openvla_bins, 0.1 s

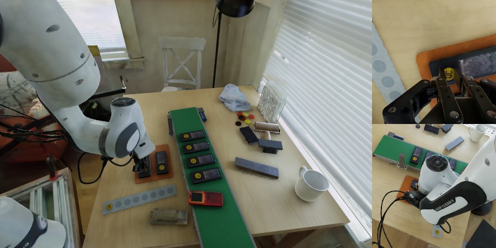R -178 187 759, 2 74 67, 4 -67 74, 21. Camera 679, -2 -74 -68

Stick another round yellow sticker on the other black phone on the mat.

128 128 128 128 128 128 29
